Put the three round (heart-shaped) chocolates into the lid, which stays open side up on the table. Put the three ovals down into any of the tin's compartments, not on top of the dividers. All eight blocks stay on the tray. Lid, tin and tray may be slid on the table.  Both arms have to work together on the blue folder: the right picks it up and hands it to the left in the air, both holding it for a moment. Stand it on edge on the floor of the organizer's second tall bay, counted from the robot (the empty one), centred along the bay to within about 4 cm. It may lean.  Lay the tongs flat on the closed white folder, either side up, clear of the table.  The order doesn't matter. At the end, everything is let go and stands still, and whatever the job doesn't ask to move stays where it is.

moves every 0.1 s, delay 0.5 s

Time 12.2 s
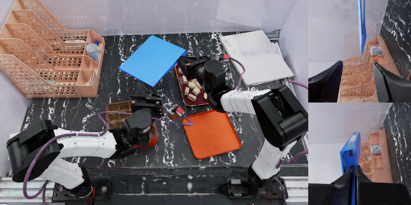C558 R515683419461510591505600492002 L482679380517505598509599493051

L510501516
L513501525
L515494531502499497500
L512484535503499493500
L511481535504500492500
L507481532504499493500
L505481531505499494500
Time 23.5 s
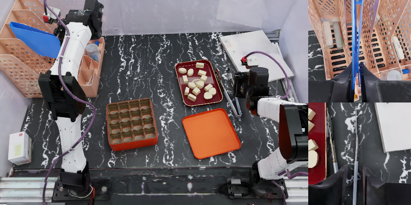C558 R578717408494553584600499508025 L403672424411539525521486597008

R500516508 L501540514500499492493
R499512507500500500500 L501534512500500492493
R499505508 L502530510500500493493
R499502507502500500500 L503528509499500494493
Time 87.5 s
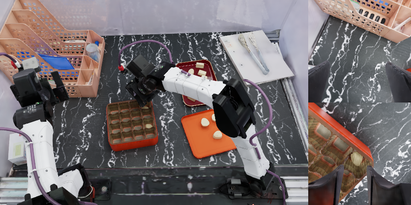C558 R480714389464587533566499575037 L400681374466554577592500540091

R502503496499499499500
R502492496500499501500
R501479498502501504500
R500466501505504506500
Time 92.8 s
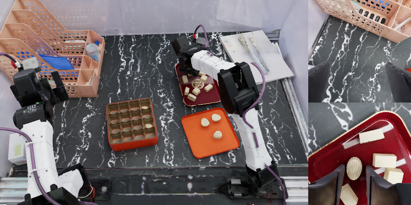C558 R535728439528575561592499460036 L400681374466554577592500540091

hold
R499498500
R499498500
R499498500
hold
hold
hold
R499498500
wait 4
R500498500500500500476
R500498500500500500476
R500498500500500500482
R500498500500500500487
R500498501500500500487
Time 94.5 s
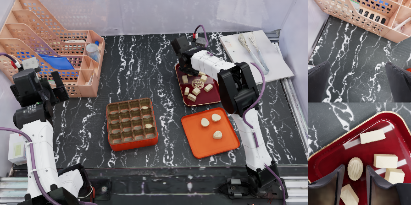C558 R534728439528574561592499460036 L400681374466554577592500540091

R500498501500500500487
R499484501501498501490
R498471500503497501490
R491454495504489502490
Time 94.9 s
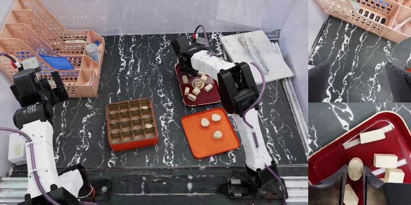C558 R534728439528574561592499460025 L400681374466554577592500540091

R483435491506482503490
R468437470503471501490
R458452448498462498490
R451477432492456494490
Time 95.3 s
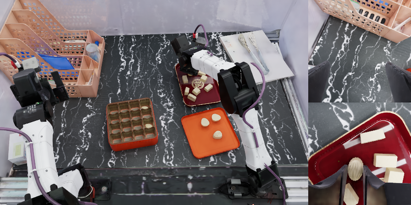C558 R534728439527575561592499460025 L400681374466554577592500540091

R448494427489452492490
R450498429488452492490
R455497428488452492490
R454490430491452494490
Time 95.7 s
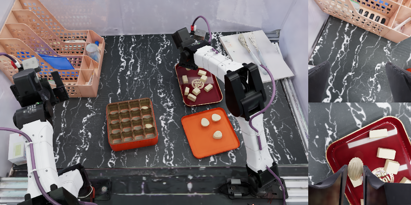C558 R529713435516573566596503474025 L400681374466554577592500540091

R451487431493452495490
R450492432494453496490
R449498434495454497490
R453502443497460499490
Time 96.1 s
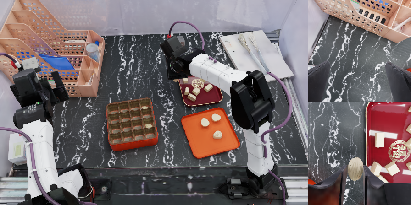C558 R514709417494578562599499512025 L400681374466554577592500540091

R456503453499466501490
R472510469499476501490
R486517480498484499490
R495517492499491499490
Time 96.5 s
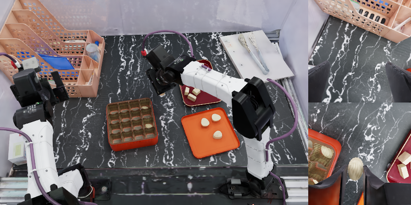C558 R497706397472584547584497554025 L400681374466554577592500540091

R499517498499495499490
R500516499499497499490
R500515500499497499490
R500515500499497499490
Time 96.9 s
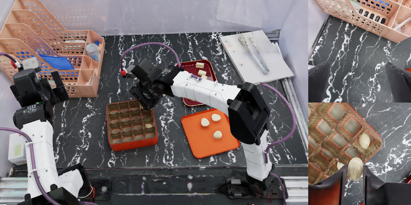C558 R483707379459586531560499580025 L400681374466554577592500540091

R500515500499497499490
R500514500
R500510500
R500504501
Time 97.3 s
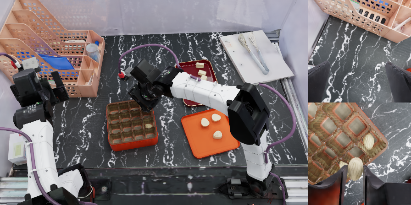C558 R483707378458586530557499582025 L400681374466554577592500540091

hold
R500497502
R501498501
R501498500
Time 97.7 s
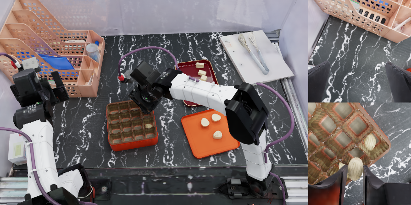C558 R483710378459587528555499583025 L400681374466554577592500540091

hold
hold
hold
hold
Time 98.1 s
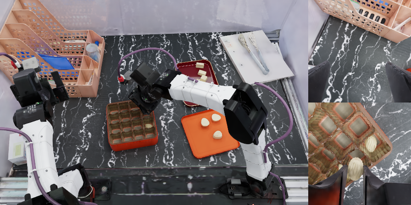C558 R482711378458586528554499584025 L400681374466554577592500540091

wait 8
R500504501
R499509502499500499490
R499514502
R499518501498500497490
R498522501498500497490
R499525501497500496490
R499521501498500497490
R499515502
R498510502499500499514
R498509502
R498509502
R498509502500500499492
R498508502500500499491
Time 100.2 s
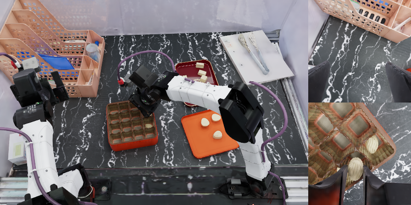C558 R482715378461588526554500584025 L400681374466554577592500540091

R499506501500500499493
R499501501
hold
hold
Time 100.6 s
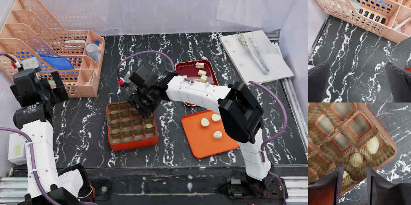C558 R482716378461588526554500584037 L400681374466554577592500540091

R500488500502500502500
R500478500503500504500
R501467500504500506500
R501456499506500508500
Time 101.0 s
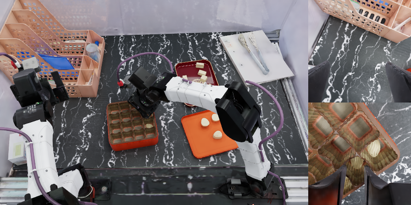C558 R482718378461589525554500584029 L400681374466554577592500540091

R509447496506500508540
R517444494505500507540
R536448491503502505540
R553455489502504503526
R556465490501505501521
R547468491501504502510
R527478492
R515490492
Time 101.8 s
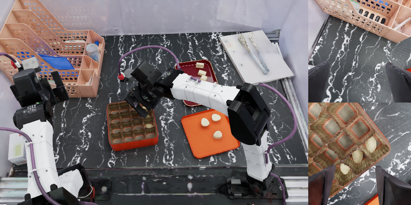C558 R482706378455584530554499584069 L400681374466554577592500540091

R509499492
R507500492
R506500493
R506500493
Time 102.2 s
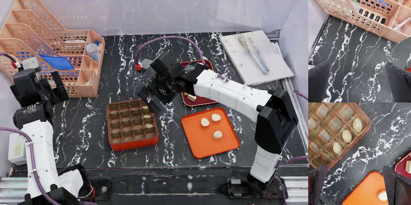C558 R496695378454582535560499580092 L400681374466554577592500540091

R505498494
R504495496
R502493498
R501495500
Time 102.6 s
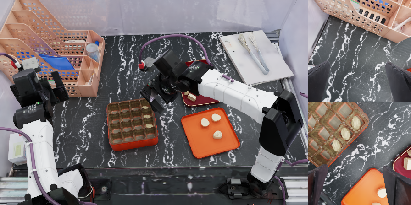C558 R498694377454581536560499580092 L400681374466554577592500540091

hold
R499502501
R499503501
R499503500
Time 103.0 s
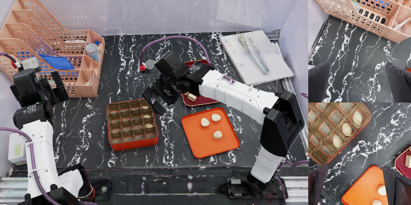C558 R499694376455583534559500581092 L400681374466554577592500540091

R499503500
R499503500
R499503500
R499502500
R499502500
R499502501
R499502501
R500502501
R500502501
R500502501
R499502501
R499502501
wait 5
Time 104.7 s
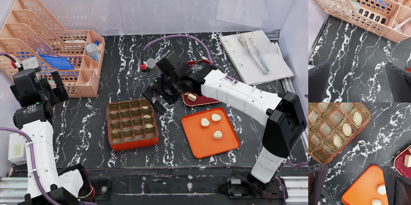C558 R499693376454582534559500581092 L400681374466554577592500540091

hold
hold
hold
hold
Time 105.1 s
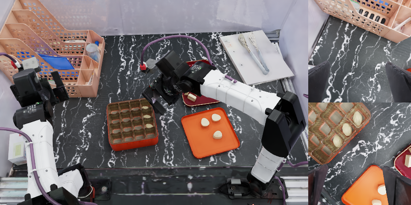C558 R499693376454582534559500581092 L400681374466554577592500540091

done
